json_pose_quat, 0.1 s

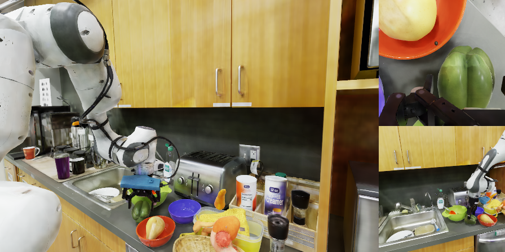R 503 129 59, 3 15 -99, -45 88 12, 87. Camera -87 -384 482, 90 43 -11, 43 -90 -2
{"arm": {"position": [0.503, 0.129, 0.059], "rotation": [0.034, -0.229, 0.970, 0.072], "gripper": 0.087}}

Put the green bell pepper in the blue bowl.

{"arm": {"position": [0.510, 0.135, 0.046], "rotation": [0.043, -0.230, 0.969, 0.075], "gripper": 0.086}}
